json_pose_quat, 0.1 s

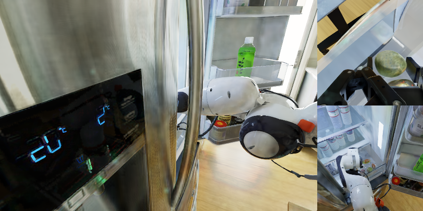R 631 6 29, -50 27 -82, 58 81 -9, 54. Camera 321 450 581, 52 -74 -42, -82 -57 -3
{"arm": {"position": [0.631, 0.006, 0.029], "rotation": [0.295, -0.304, -0.904, -0.049], "gripper": 0.054}}

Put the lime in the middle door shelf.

{"arm": {"position": [0.628, 0.008, 0.031], "rotation": [0.287, -0.300, -0.908, -0.052], "gripper": 0.014}}
